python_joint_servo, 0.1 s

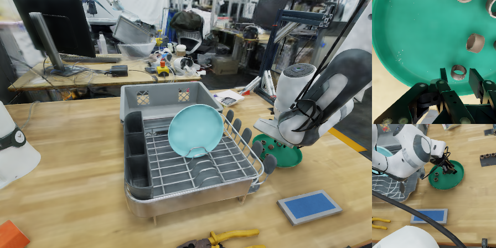R joints 49 44 -36 -126 4 166 80, 568 33 26, 17 -35 -92, 89 45 -1, 35. Camera 125 539 480, 79 -20 -58, -21 -98 5
arm.servo_j([0.847, 0.771, -0.635, -2.194, 0.065, 2.901, 1.388])
arm.gripper.move(0.035)

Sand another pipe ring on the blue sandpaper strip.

arm.servo_j([0.817, 0.768, -0.608, -2.188, 0.077, 2.905, 1.378])
